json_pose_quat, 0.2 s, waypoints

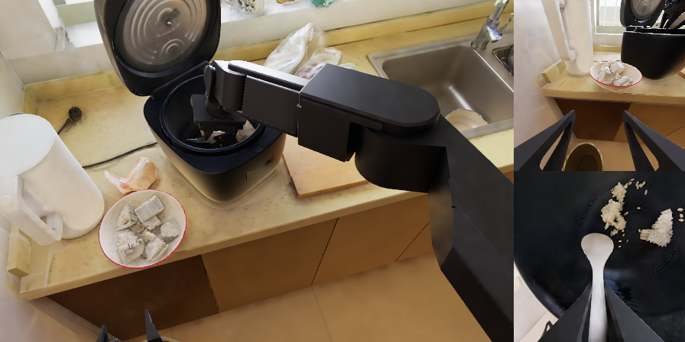R 625 29 164, 12 27 -96, -1 -96 -27, 16. L 307 253 89, 97 7 -24, 7 -100 0, 71. Camera 113 71 773, 54 -15 -83, -27 -96 0
{"right": {"position": [0.625, 0.029, 0.164], "rotation": [0.138, -0.989, 0.014, -0.057], "gripper": 0.016}, "left": {"position": [0.307, 0.253, 0.089], "rotation": [0.023, -0.787, -0.026, -0.616], "gripper": 0.071}}

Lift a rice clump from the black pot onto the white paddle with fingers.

{"right": {"position": [0.625, 0.037, 0.162], "rotation": [0.146, -0.988, 0.025, -0.052], "gripper": 0.000}, "left": {"rotation": [0.023, -0.787, -0.027, -0.616], "gripper": 0.070}}
